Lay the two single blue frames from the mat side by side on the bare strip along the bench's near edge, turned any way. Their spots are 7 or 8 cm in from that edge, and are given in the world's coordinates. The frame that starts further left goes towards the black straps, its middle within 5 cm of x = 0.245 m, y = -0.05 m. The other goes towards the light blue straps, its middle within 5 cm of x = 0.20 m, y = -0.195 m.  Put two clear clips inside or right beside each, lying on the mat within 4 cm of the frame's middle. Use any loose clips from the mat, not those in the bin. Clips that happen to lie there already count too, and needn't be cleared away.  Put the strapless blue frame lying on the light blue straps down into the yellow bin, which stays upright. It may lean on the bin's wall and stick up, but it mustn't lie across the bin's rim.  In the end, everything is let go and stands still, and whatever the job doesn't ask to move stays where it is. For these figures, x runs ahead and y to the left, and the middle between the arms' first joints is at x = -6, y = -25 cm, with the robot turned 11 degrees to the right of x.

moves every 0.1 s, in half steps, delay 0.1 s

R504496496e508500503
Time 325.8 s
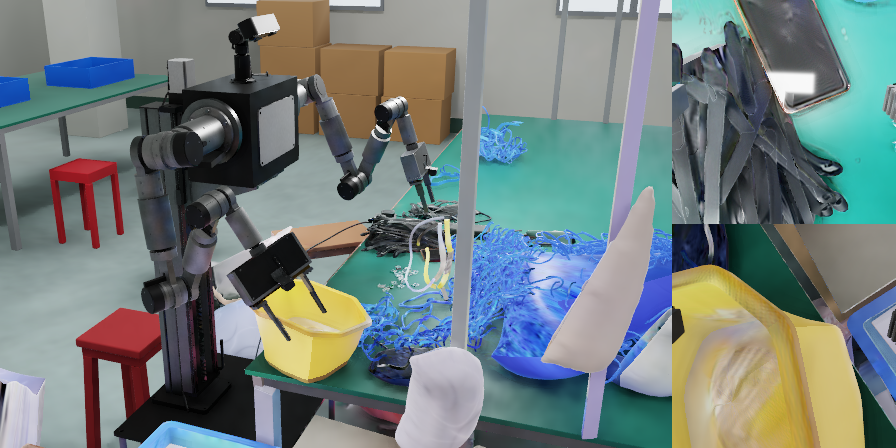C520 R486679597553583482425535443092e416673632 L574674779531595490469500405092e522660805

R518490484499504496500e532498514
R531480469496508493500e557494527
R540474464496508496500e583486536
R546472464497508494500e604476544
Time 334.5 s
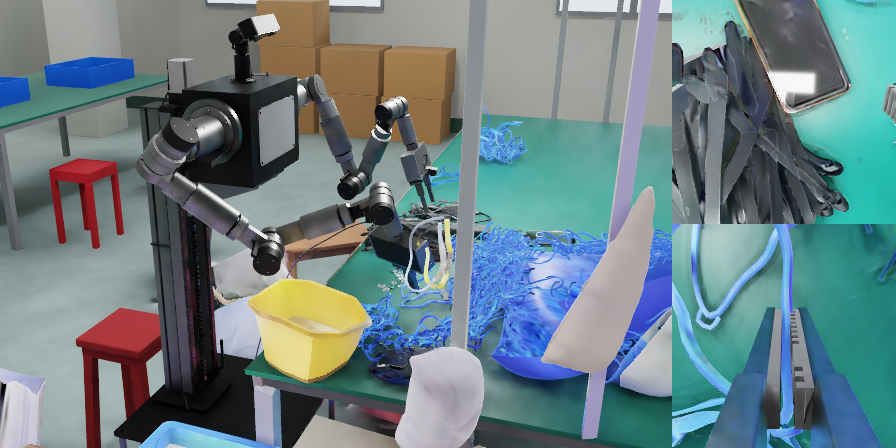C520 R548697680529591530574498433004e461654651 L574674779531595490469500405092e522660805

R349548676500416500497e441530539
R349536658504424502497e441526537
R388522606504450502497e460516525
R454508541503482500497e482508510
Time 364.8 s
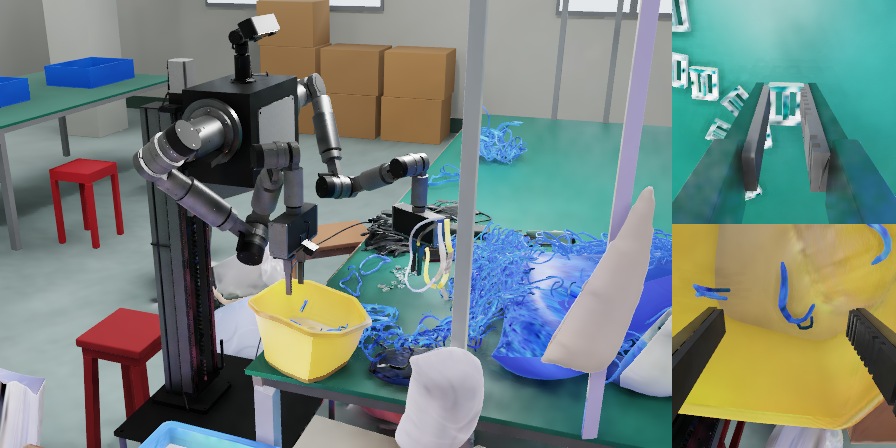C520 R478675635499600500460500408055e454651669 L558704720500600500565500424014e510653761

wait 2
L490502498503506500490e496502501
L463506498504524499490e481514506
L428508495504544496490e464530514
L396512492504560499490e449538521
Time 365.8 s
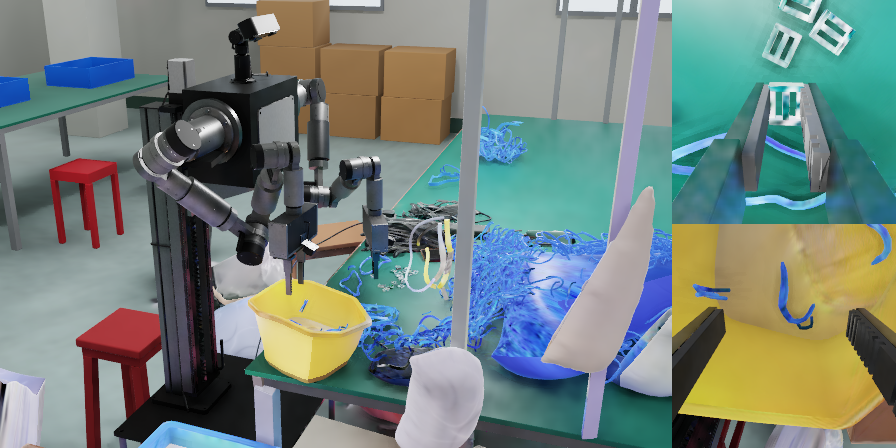C520 R478675635499600500460500408055e454651669 L522705717502600501499501400014e495663767

L426498502498534504490e467512511
L470500503500512503490e487504504
L494502500
L500500500
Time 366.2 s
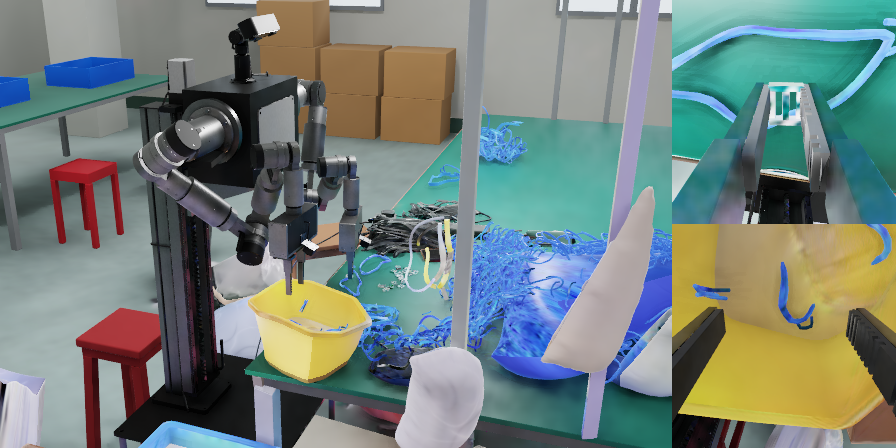C520 R478675635499600500460500408055e454651669 L513705717500600500485500401014e489665768

hold
hold
L504508496
L507514493
L506518495
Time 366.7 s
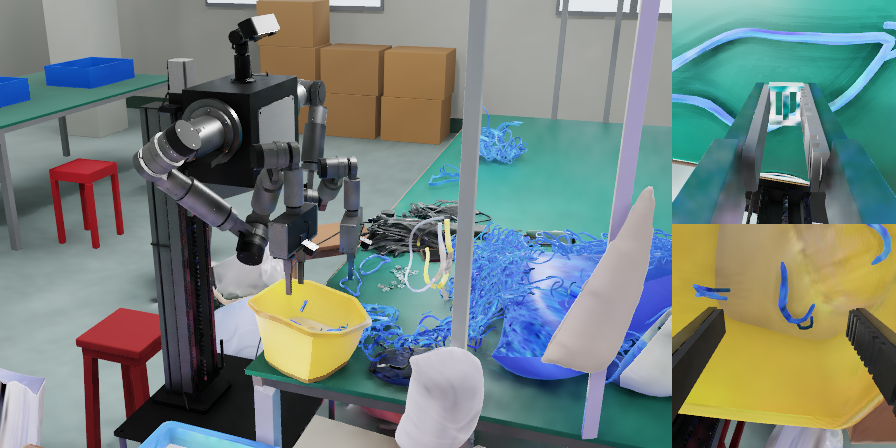C520 R478675635499600500460500408055e454651669 L513706716499600500485500401014e489665769

L504520496
L501522499e483504502
L500520500e479504500
L499518499
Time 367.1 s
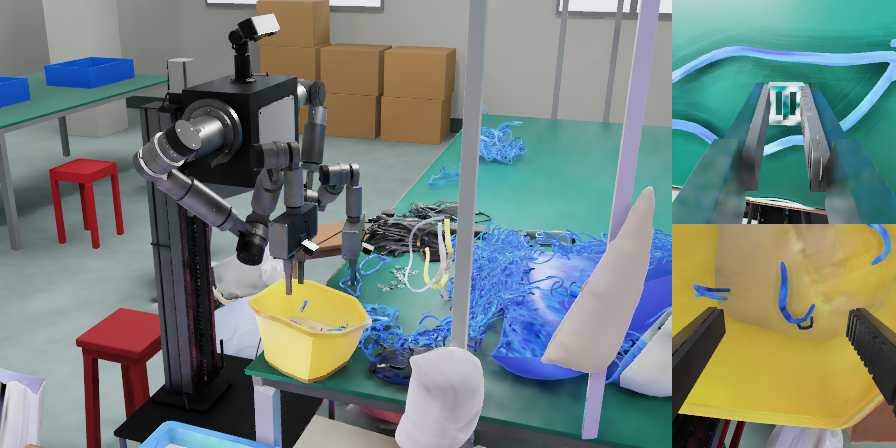C520 R478675635499600500460500408055e454651669 L514710716500600500485500401014e488666769

L500516500
L500508500500502500514
L499502501500502500507
hold
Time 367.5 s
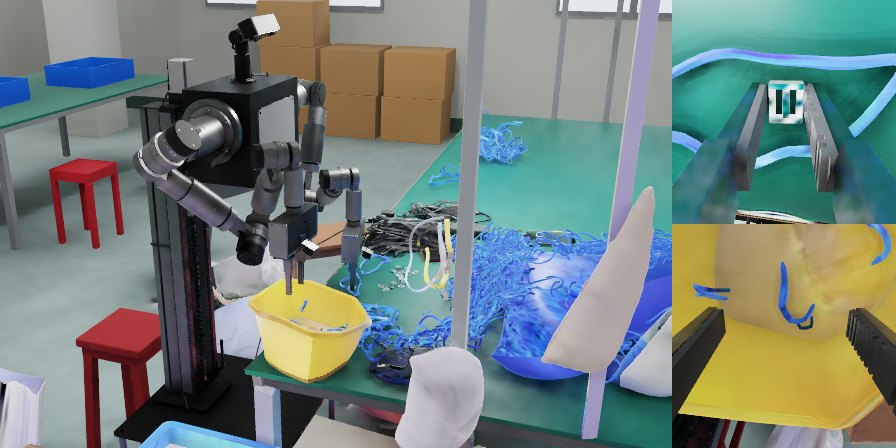C520 R478675635499600500460500408055e454651669 L514712715500600500484500401021e487666770

hold
hold
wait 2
L500488500
L500476500
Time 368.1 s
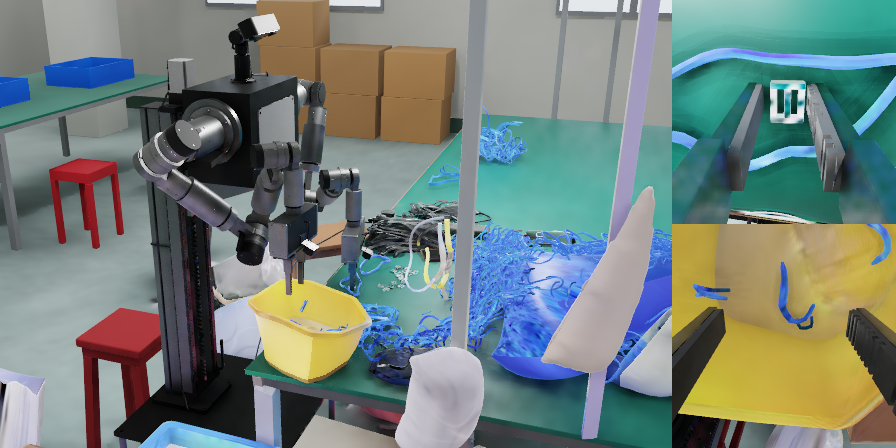C520 R478675635499600500460500408055e454651669 L514712716500600500484500401021e487666770

L501482499
L501482499e489494485
L500474500e488492481
L499482499
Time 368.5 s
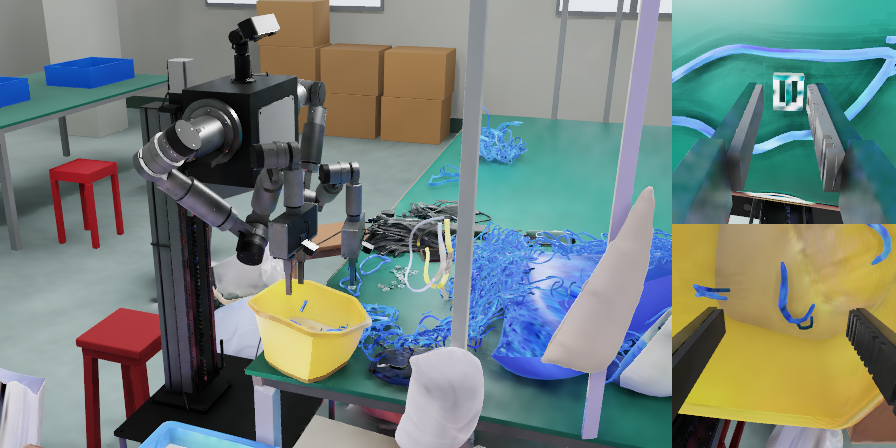C520 R478675635499600500460500408055e454651669 L514707716500600500484500401021e487665768

L500482500
L500474500
L500482500
L501494499
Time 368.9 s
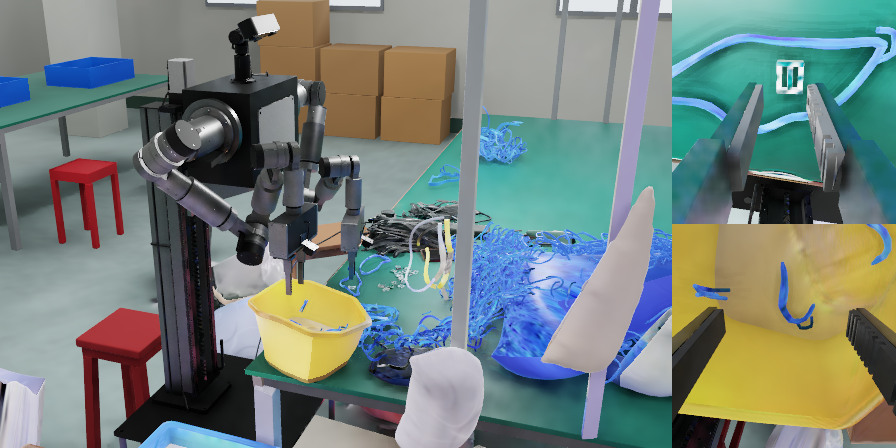C520 R478675635499600500460500408055e454651669 L513704716499600500484500401021e486664765

hold
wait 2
L524504503501506499500e517498504
L576512510501520499500e558494510
L614512513500528500500e587486516
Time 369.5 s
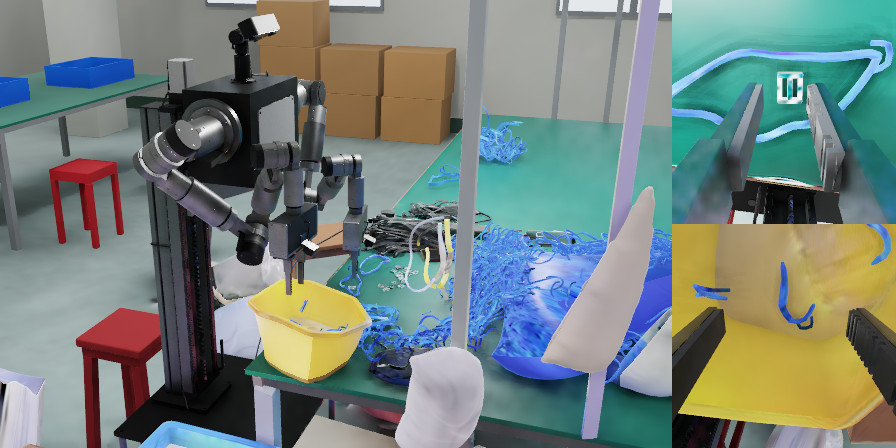C520 R478675635499600500460500408055e454651669 L518704716499600501479501402021e489663765

L601502511499520499500e576484512
L547496504499506499500e534492505
L508498500
hold
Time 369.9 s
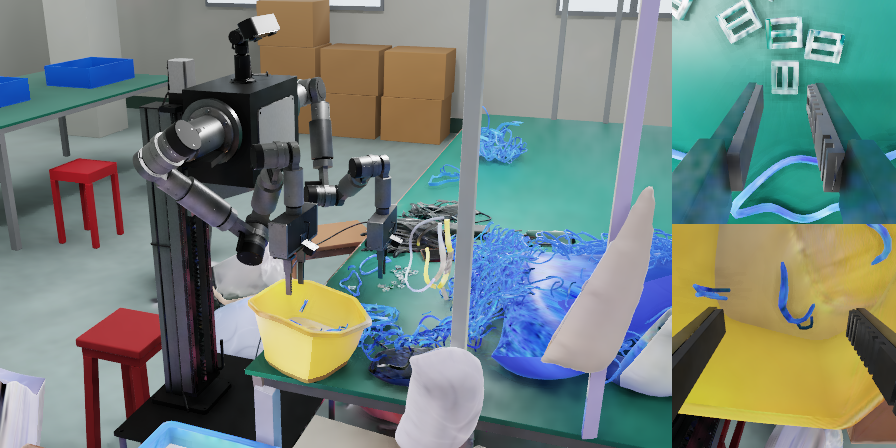C520 R478675635499600500460500408055e454651669 L534704718501600500468501405021e501662768

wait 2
L499510501
L497518503
L496522501500502500500
L497522503
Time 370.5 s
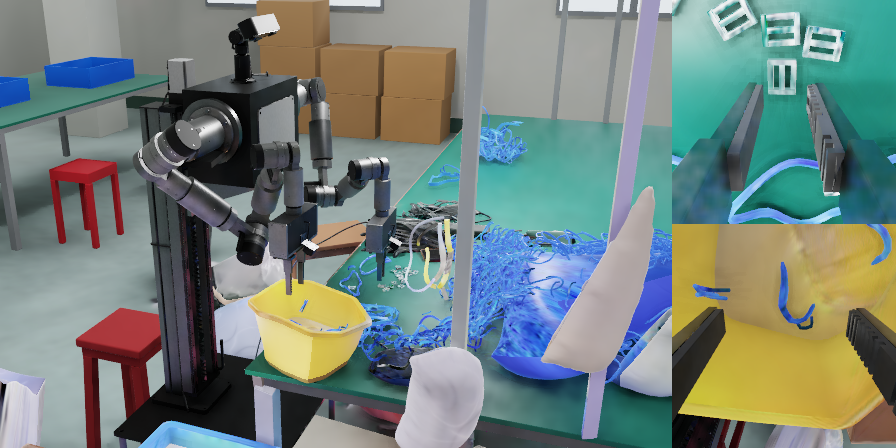C520 R478675635499600500460500408055e454651669 L533707718500600500468500405021e500662769

L497522503
L499522501
L500518500
L500514500
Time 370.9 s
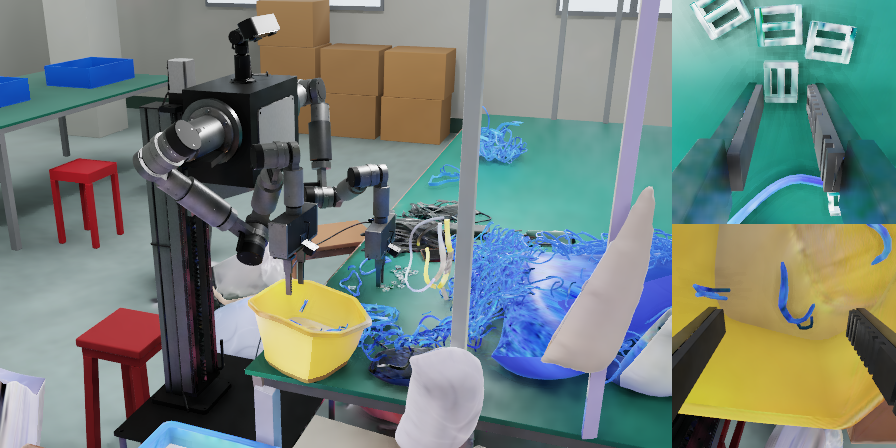C520 R478675635499600500460500408055e454651669 L533711718500600500468500405021e500664770

L500508500500500500479
L500502500500500500479
L500500500500500500486
L500500500500500500486
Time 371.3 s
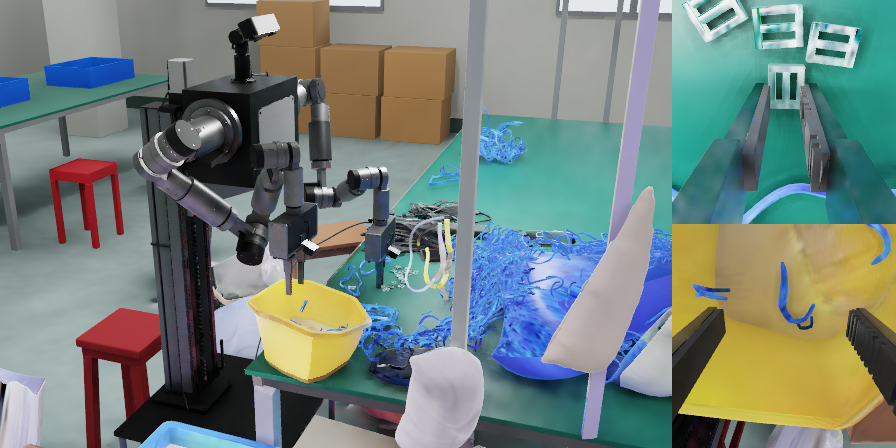C520 R478675635499600500460500408055e454651669 L533712718500600500468500405014e499664771

L500500500500500500486
L500488500
L500476500
L500482500
L500482500
L500476500
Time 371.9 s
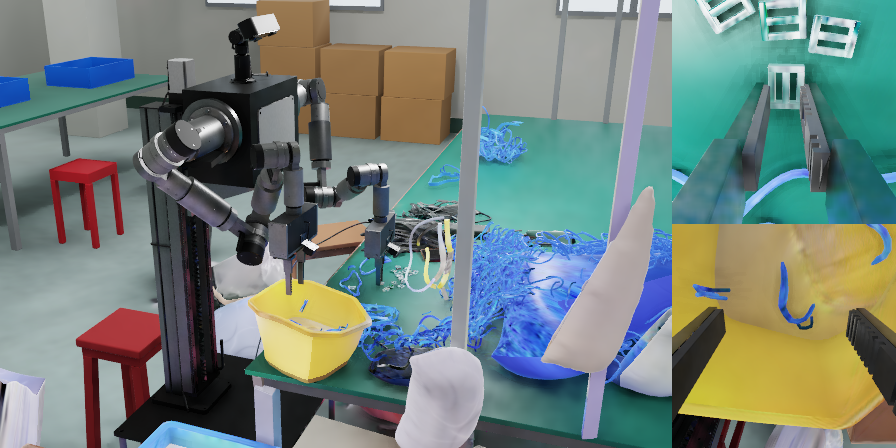C520 R478675635499600500460500408055e454651669 L532709719500600501468501405014e500663770

L501482499
L500482500
L500476500
L501482499
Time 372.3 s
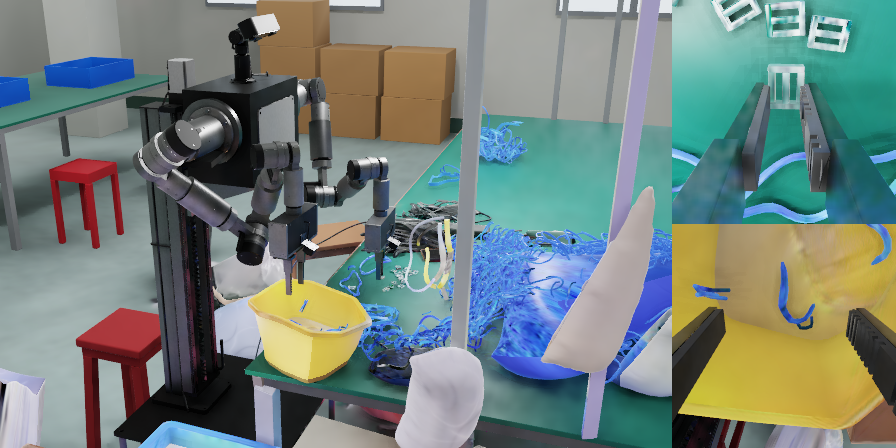C520 R478675635499600500460500408055e454651669 L533705719500600501468501405014e500662768

L501492499
hold
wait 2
L477502504500518500490e495508510
L426506516501560499490e481524533
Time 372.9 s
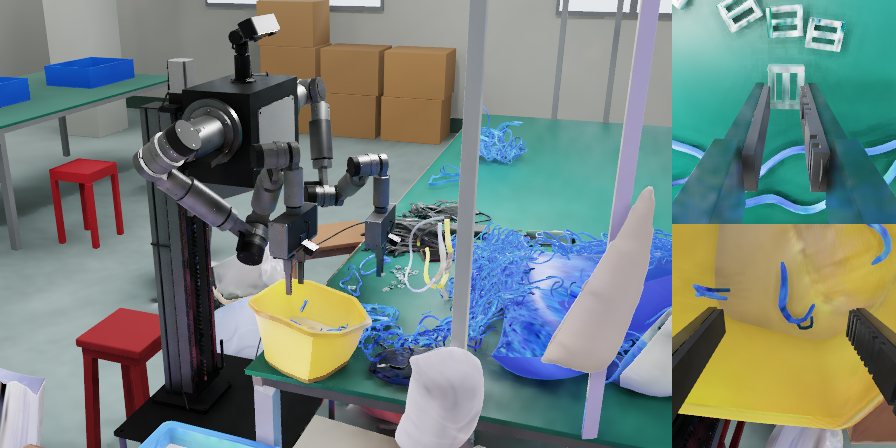C520 R478675635499600500460500408055e454651669 L532703718501600500463500407014e500663769

L382510531500588500490e469534549
L398510530500570503490e471528542
L454506515501528501490e486510518
L490502504
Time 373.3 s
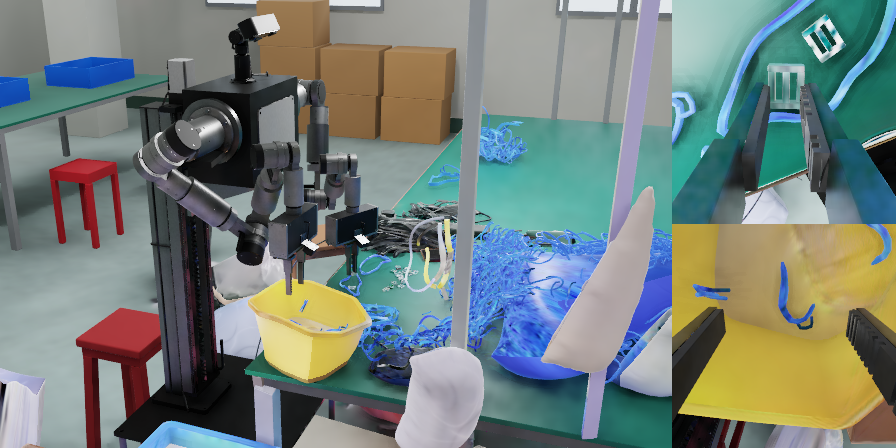C520 R478675635499600500460500408055e454651669 L512705723500600500424500435014e496667776

hold
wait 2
L500512500
L500524500
L500516500
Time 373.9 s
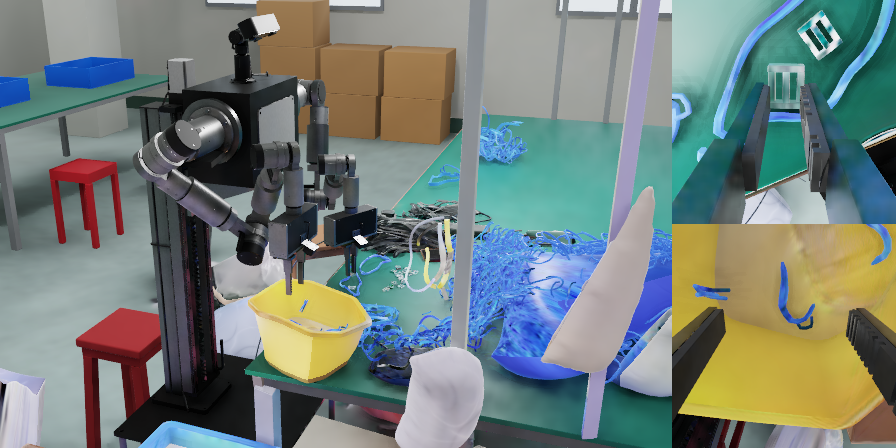C520 R478675635499600500460500408055e454651669 L513706723500600500424500434014e495668776

L501516501e477506499
L500522500e472506501
L497520500
L499514501
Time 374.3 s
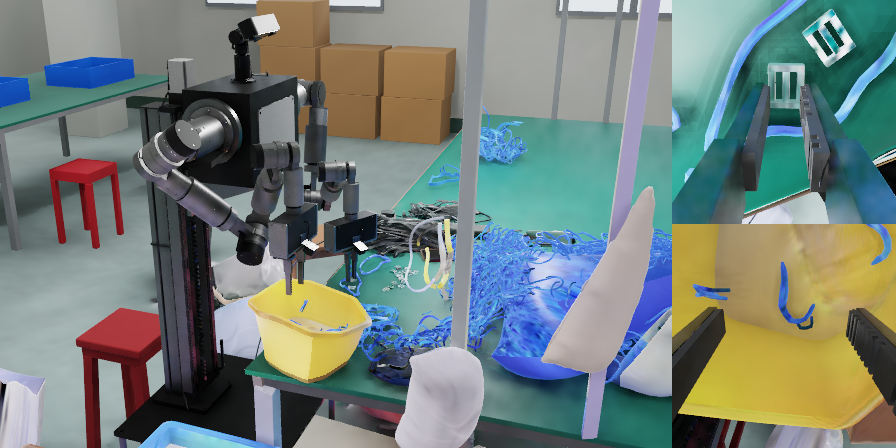C520 R478675635499600500460500408055e454651669 L513710723500600500425500434014e492669778

L500514500
L500508500500500500514e483502496
L500502500500500500507e483500493
hold
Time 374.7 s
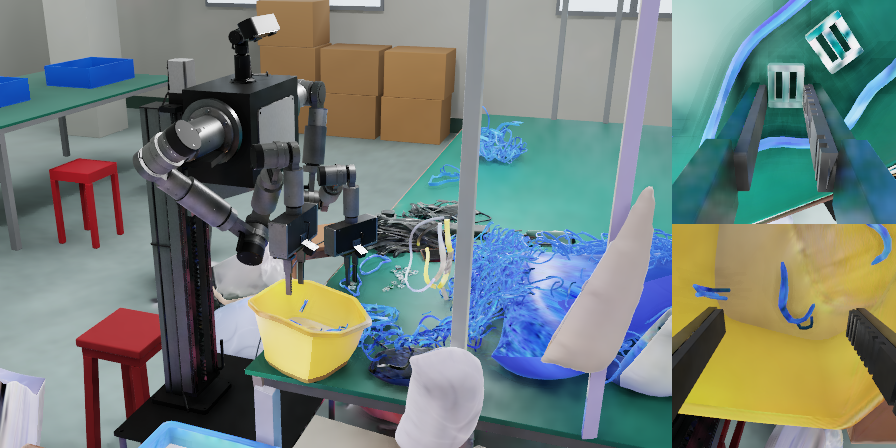C520 R478675635499600500460500408055e454651669 L513712723501600500425500434024e490669778

hold
hold
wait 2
L499488501
L500476500
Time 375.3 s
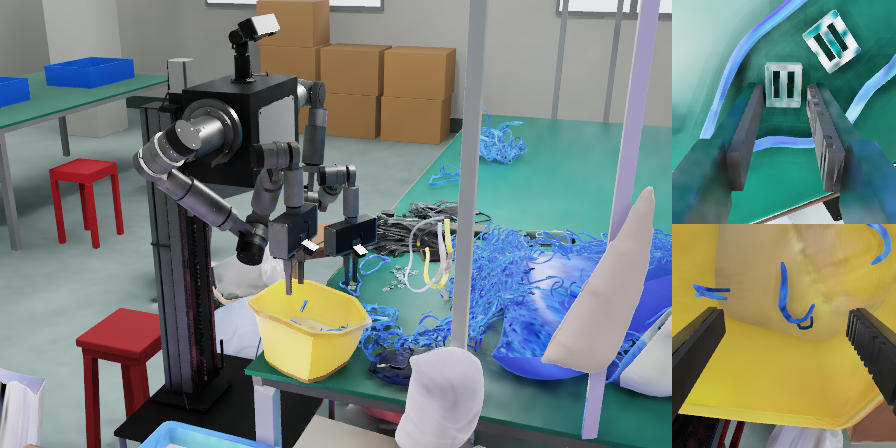C520 R478675635499600500460500408055e454651669 L513712724500600500425500434021e490669777

L501482499
L500482500
L500474500e484494477
L501482499e480494478
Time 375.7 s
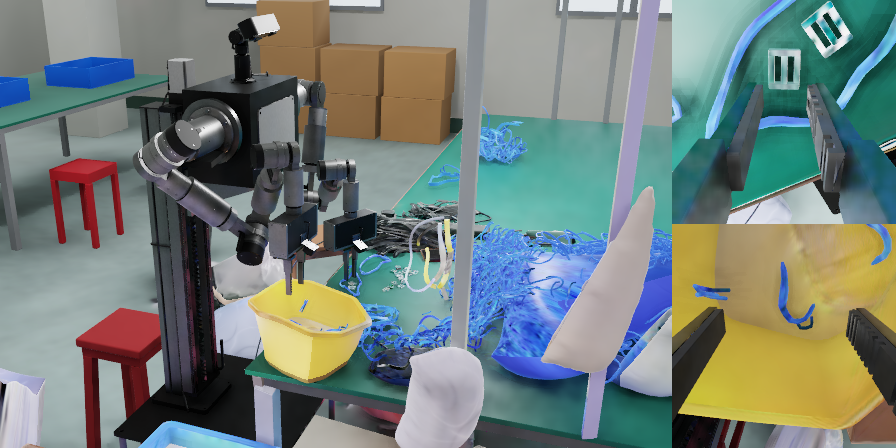C520 R478675635499600500460500408055e454651669 L513707723501600500424501435021e489668775

L499482499
L497474500
L500482500
L501496499
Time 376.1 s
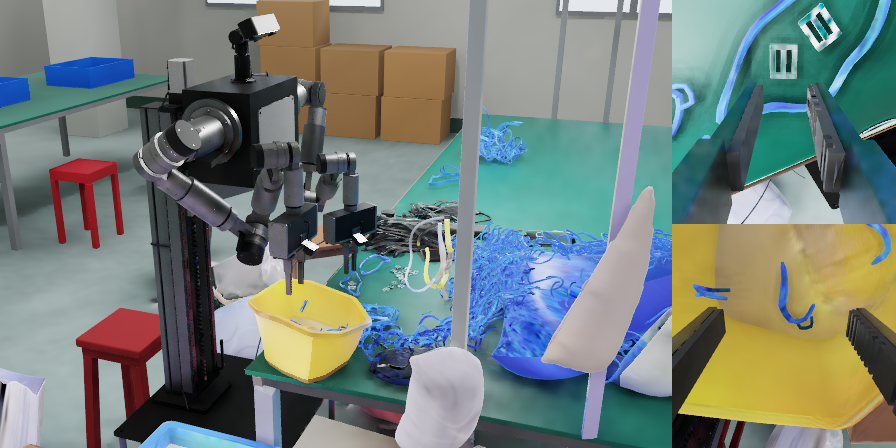C520 R478675635499600500460500408055e454651669 L512703724500600500425500434021e487667772

Le492498494
hold
hold
hold
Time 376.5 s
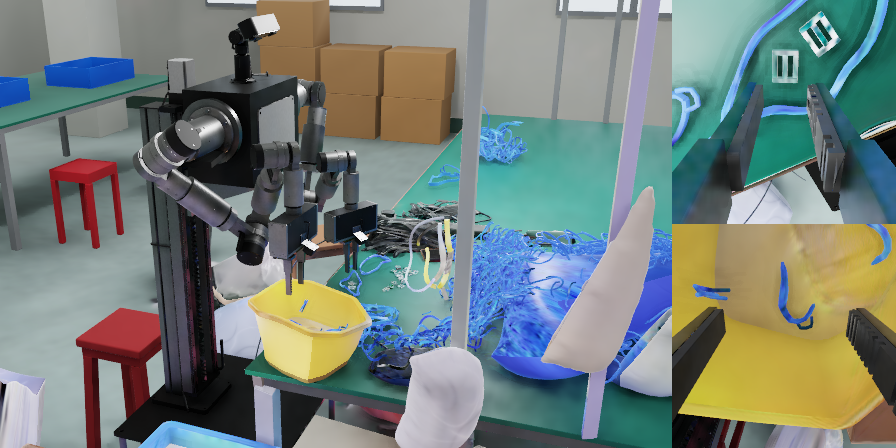C520 R478675635499600500460500408055e454651669 L513703723501600500425500434021e487667771

hold
L503500497500506500500e504498499
L512500489499520499500e518496500
L524504479500538497500e538494501
L536506471499552496500e556490503
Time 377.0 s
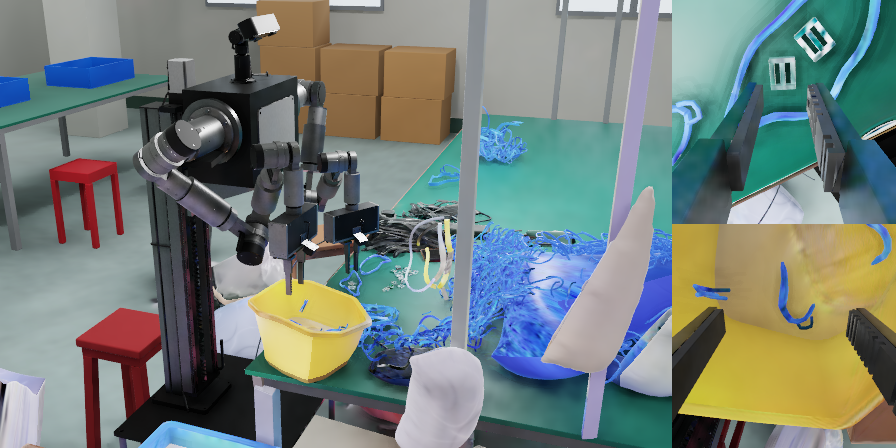C520 R478675635499600500460500408055e454651669 L515703721501600500415501447021e492666771

L543506467499562496500e569484505
L547506468502568496500e578478505
L551506473501570499500e580472506
L554504479503566500500e579468507
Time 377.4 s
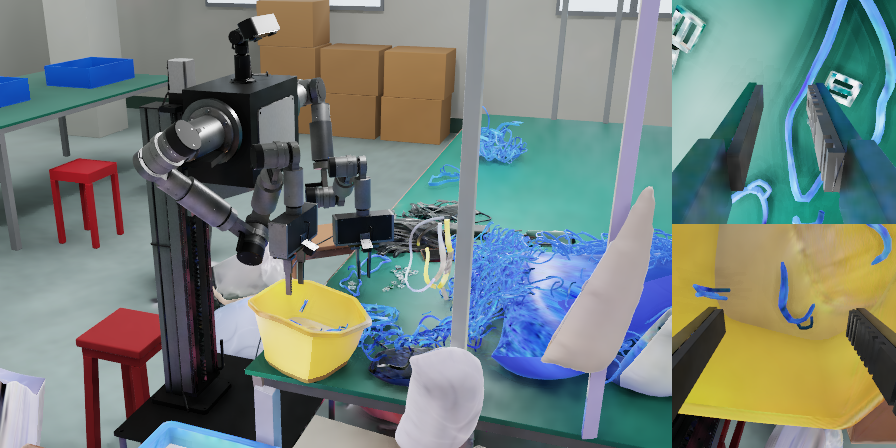C520 R478675635499600500460500408055e454651669 L523705715502600499401502488021e504663772

L552500483503560500500e576464507
L549498488501554501500e569462508
L543496494501542501500e558466507
L531496496501530501500e542472505
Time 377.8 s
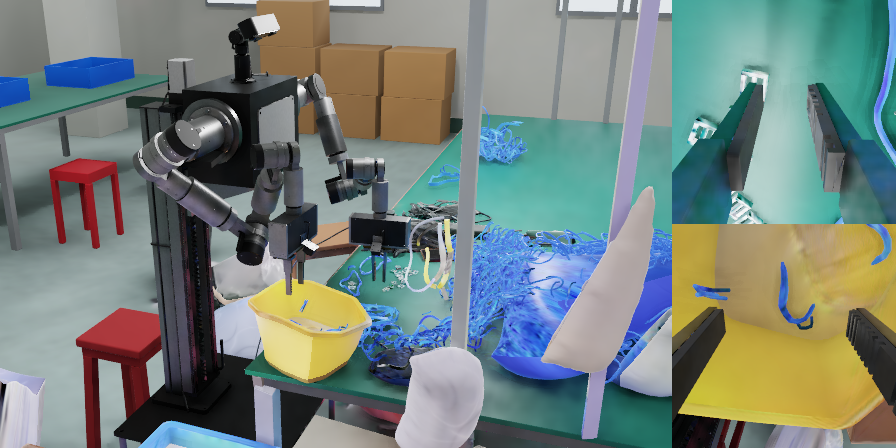C520 R478675635499600500460500408055e454651669 L533705712500600500405501531021e519656773

L519496497501518501500e524482503
L507498499500506500500e508494500
hold
hold
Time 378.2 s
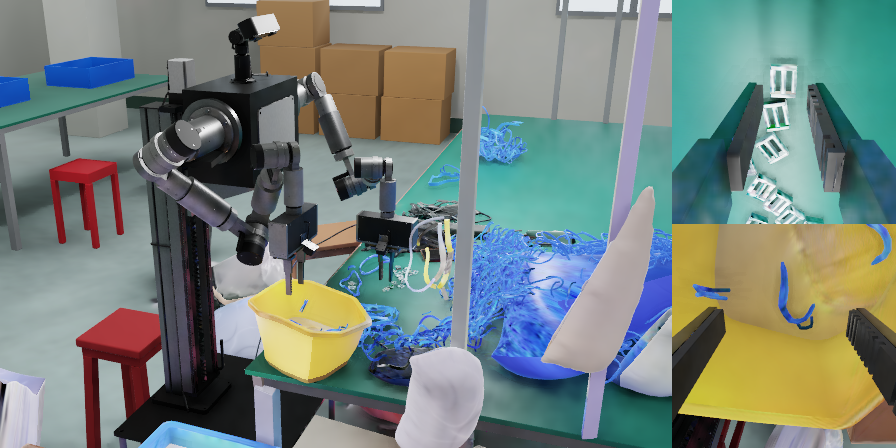C520 R478675635499600500460500408055e454651669 L536704712500600500409500541021e524652774

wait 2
L501510499
L500518497500502500500
L500522497
L500522500500502500500e473518494
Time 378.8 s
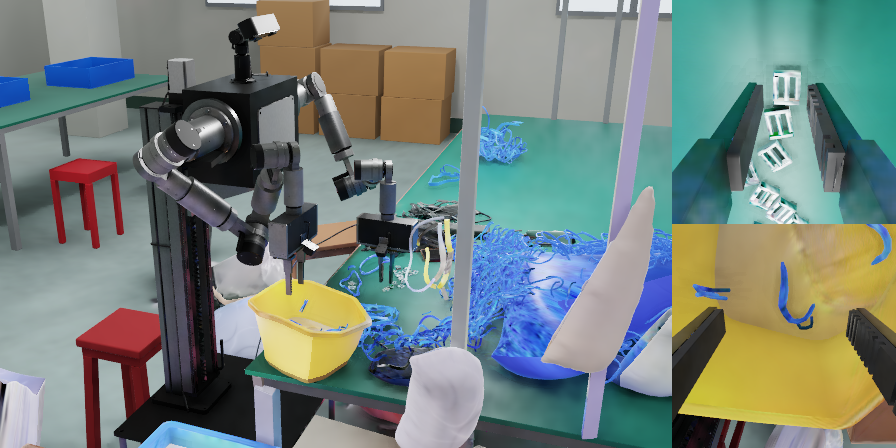C520 R478675635499600500460500408055e454651669 L537707711500600500409500542021e523653774

L501522501e468520494
L500522500
L499518499
L499516501
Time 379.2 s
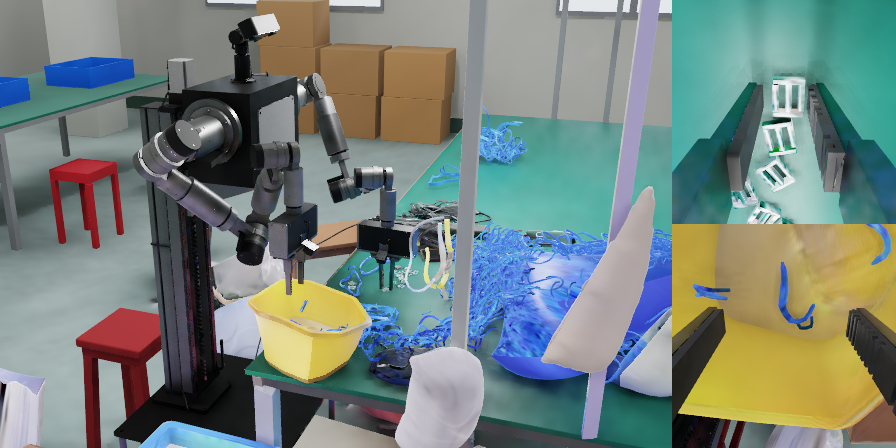C520 R478675635499600500460500408055e454651669 L537711711500600500410500543021e519656774

L500508500500502500479e483508496
L500502500500502500479e485506492
L499502501500500500486
L500500500500500500486
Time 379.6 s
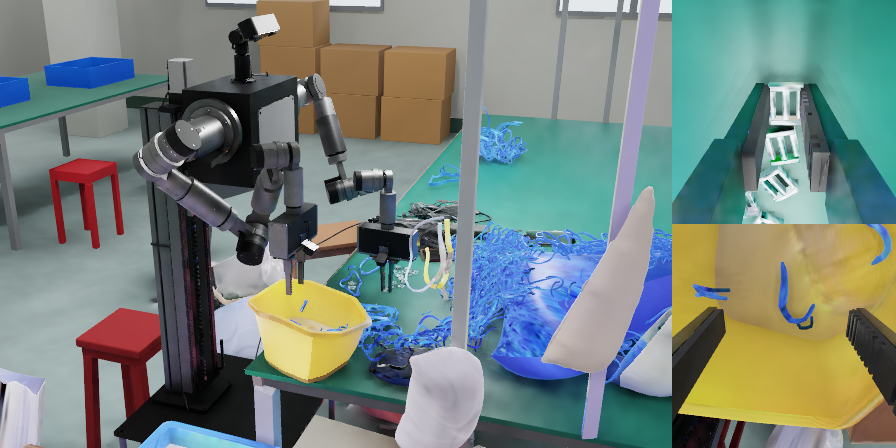C520 R478675635499600500460500408055e454651669 L537713711501600500410501544014e518657774

L500500500500500500486
L500488500
L500476500
L500482500
L500482500
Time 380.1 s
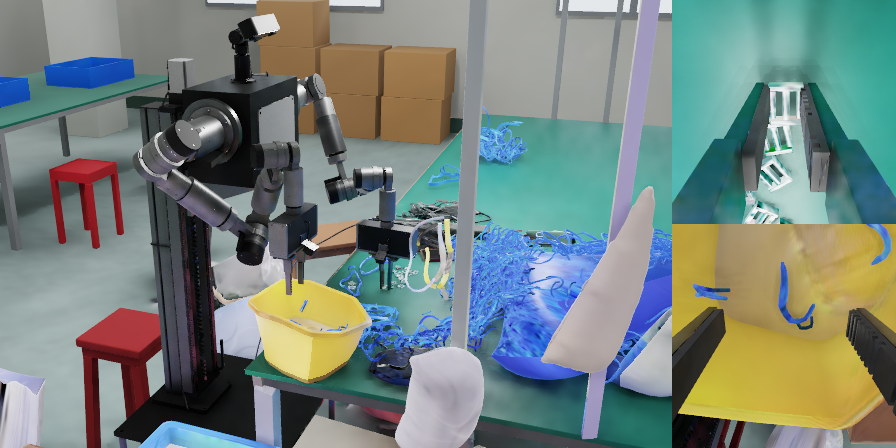C520 R478675635499600500460500408055e454651669 L536710712500600500410500544014e517656773

L500474500e488498484
L501480499e485500484
L499484499
L499476501
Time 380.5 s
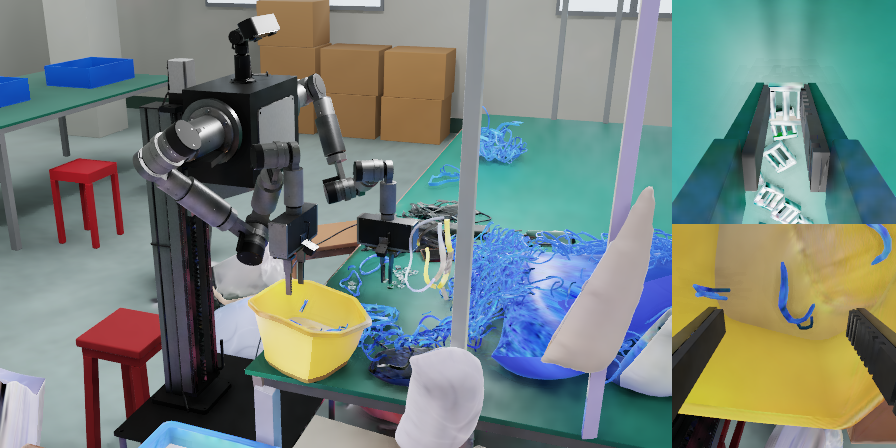C520 R478675635499600500460500408055e454651669 L537706711500600501410500544014e516656770

L500482500
L501494499
hold
hold
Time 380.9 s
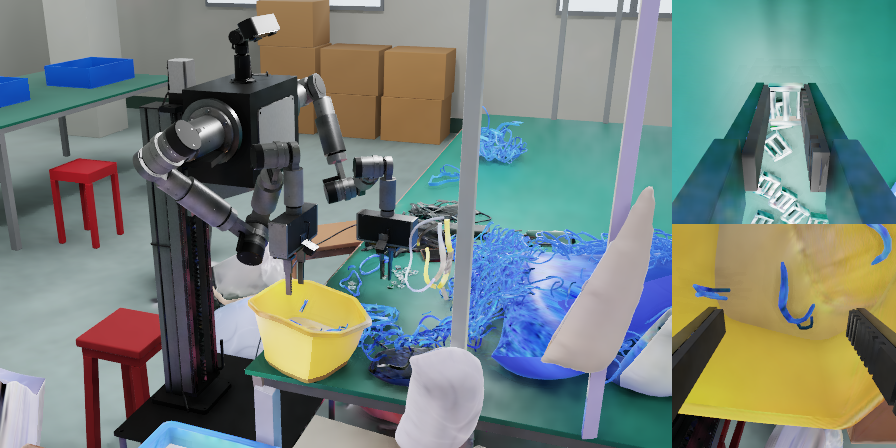C520 R478675635499600500460500408055e454651669 L537703711500600500410500544014e516656770

hold
L498500507500494500490e491506502
L496498522497480500490e474522510
L492498545493464498490e448538520
L486502574493448498490e426550529
L482506602497434500490e412550534
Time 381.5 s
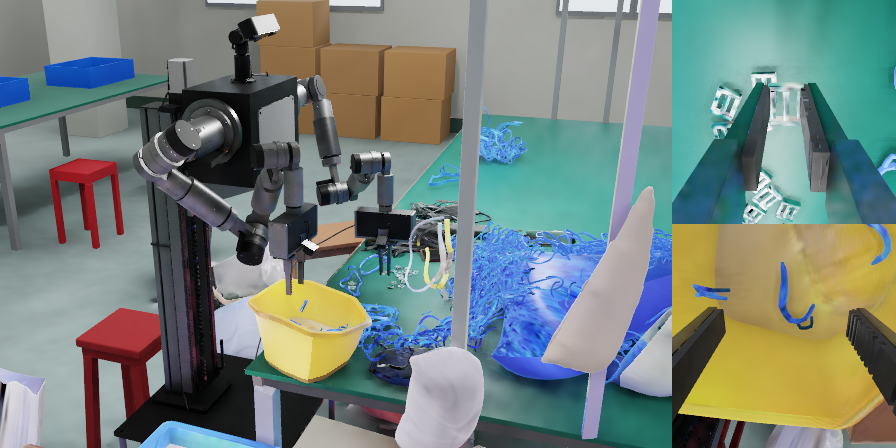C520 R478675635499600500460500408055e454651669 L535702720502600496402503520014e506662774

L474510623501428504490e408544535
L468510626504432504490e413534532
L464512613505442506490e428524527
L472508574504462504490e454514517
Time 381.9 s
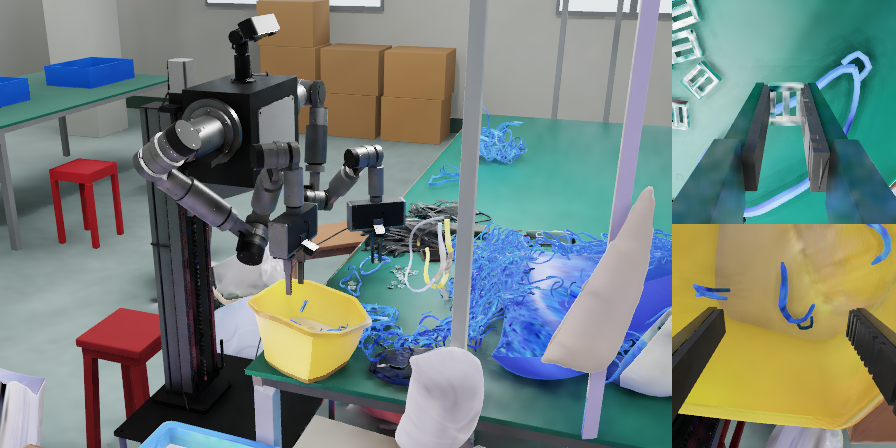C520 R478675635499600500460500408055e454651669 L530704746501600499404501471014e491669780

L487504528501486501490e481504506
L497500506
hold
hold
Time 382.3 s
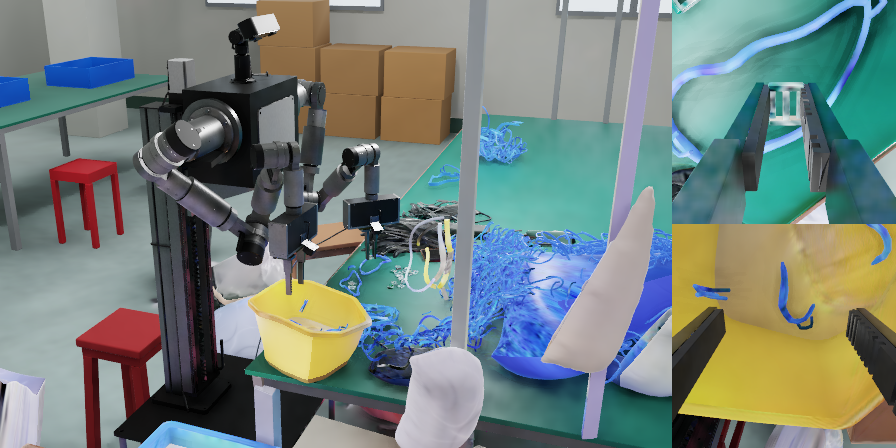C520 R478675635499600500460500408055e454651669 L528704749500600500407500464014e486671781

hold
L499508499
L497516497
L496520498
L497522500
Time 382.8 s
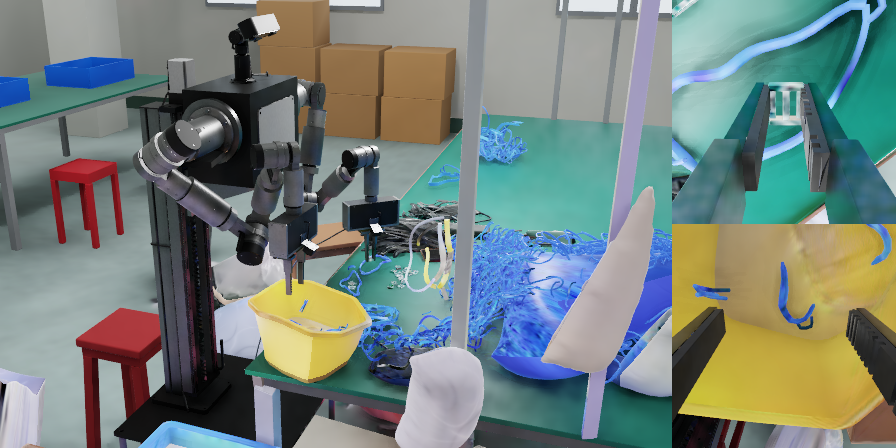C520 R478675635499600500460500408055e454651669 L528706749500600499406500465014e485671782

L497522500
L499520501
L500518500
L500516500
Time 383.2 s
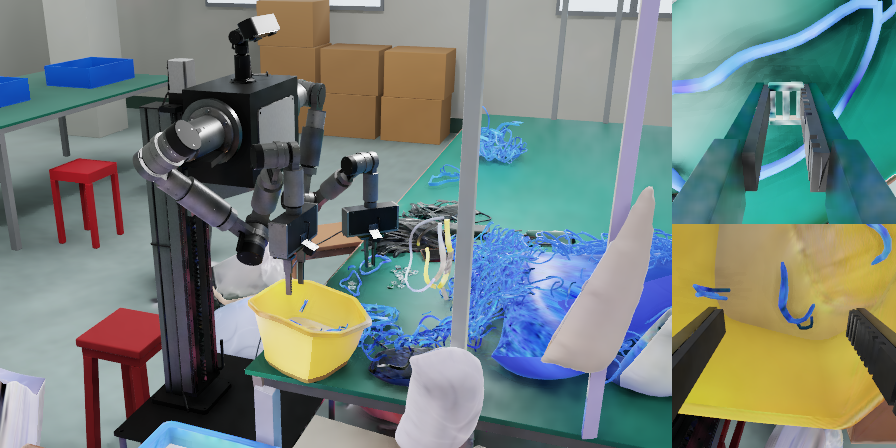C520 R478675635499600500460500408055e454651669 L528711749500600500406500465014e483672784

L500508500500500500514
L499502501500500500507
hold
hold
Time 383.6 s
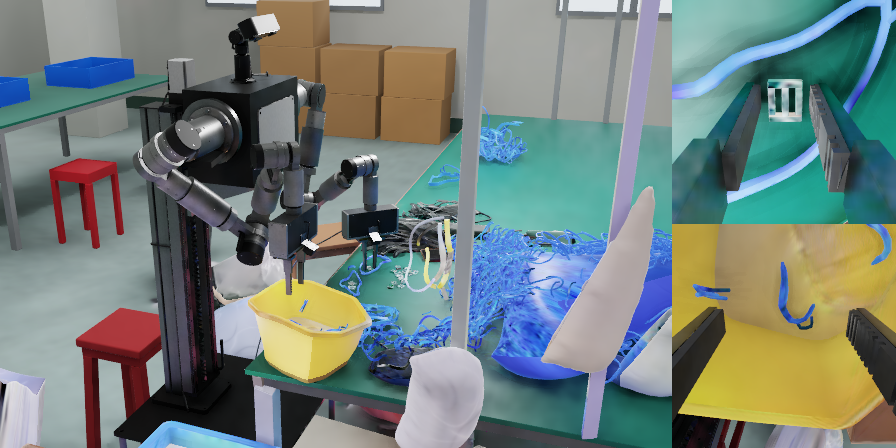C520 R478675635499600500460500408055e454651669 L527712749500600500406500465022e483672785

hold
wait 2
L500488500
L500476500
L500482500
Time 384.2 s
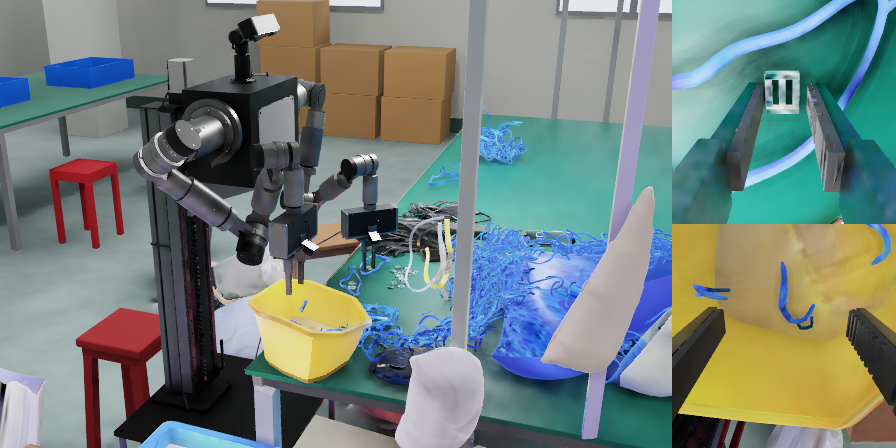C520 R478675635499600500460500408055e454651669 L527710749500600500406500465021e483672785

L501482499
L500476500
L500482500
L501480499
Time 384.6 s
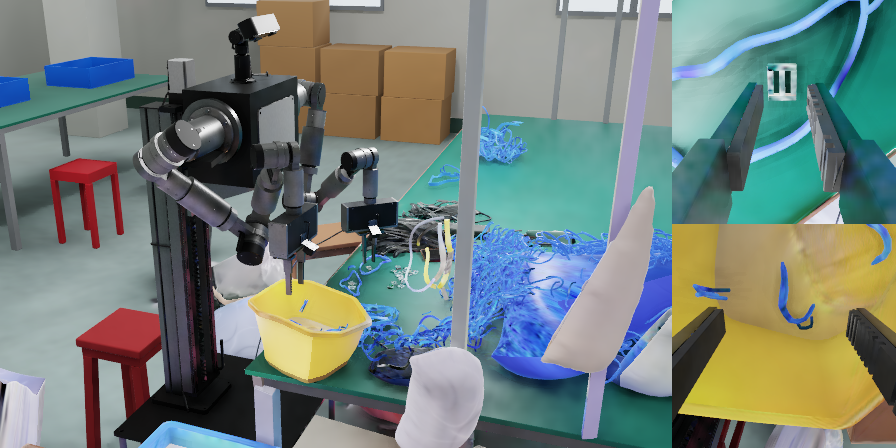C520 R478675635499600500460500408055e454651669 L527707749500600500406500465021e485671782

L500474500
L501482499
L501494499
hold
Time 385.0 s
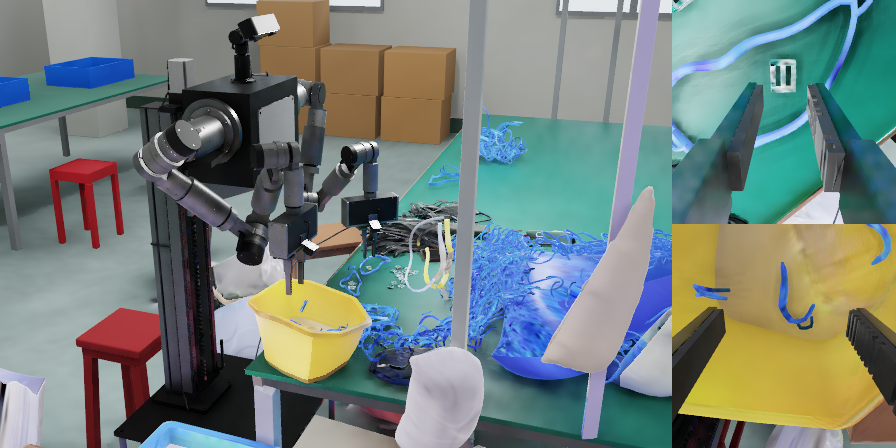C520 R478675635499600500460500408055e454651669 L527703749500600500407500465021e487670780

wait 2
L514502501e507498496
L547504504501502499500e523492487
L579506507503506497500e538484479
L592506509501508499500e545480473
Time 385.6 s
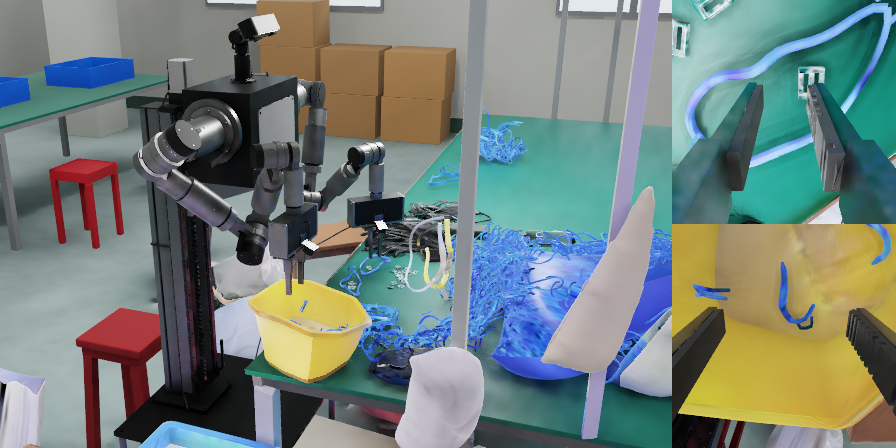C520 R478675635499600500460500408055e454651669 L536704750500600501406501467021e490669778

L580504508499506501500e542480475
L552502504e528484483
L523500501e512494492
L506500500
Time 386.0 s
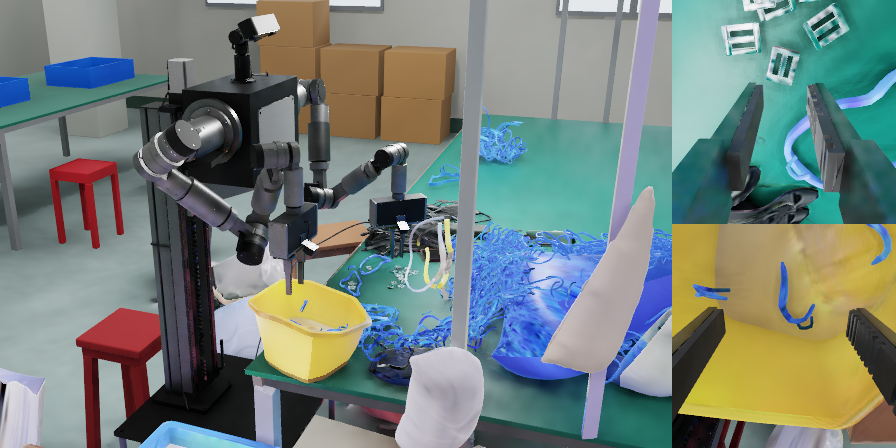C520 R478675635499600500460500408055e454651669 L548705752500600501405500469021e496666775

hold
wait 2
L500510500500504500505
L503518500500504500505
L503522500500504500500
